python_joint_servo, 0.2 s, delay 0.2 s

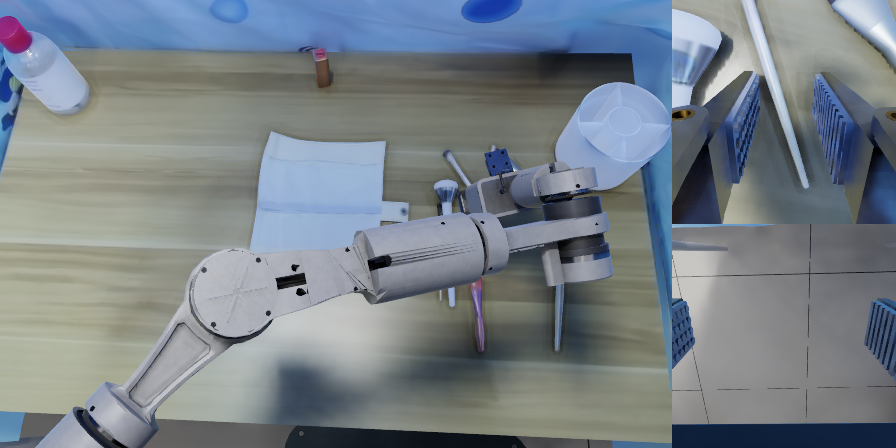R joints -62 50 99 -114 75 129 -43, 394 -415 131, -1 2 -100, 100 -3 -1, 81. L joints -8 112 0 -37 -82 70 -93, 539 -73 34, 34 -1 -94, 24 -97 9, 28. Camera 235 92 768, 33 7 -94, 6 -100 -5
right.servo_j([-1.085, 0.870, 1.722, -1.993, 1.312, 2.253, -0.759])
right.gripper.move(0.081)
left.servo_j([-0.131, 1.955, -0.008, -0.647, -1.429, 1.230, -1.623])
left.gripper.move(0.028)

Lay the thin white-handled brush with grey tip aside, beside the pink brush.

left.servo_j([-0.143, 1.947, 0.062, -0.667, -1.489, 1.198, -1.644])
left.gripper.move(0.029)
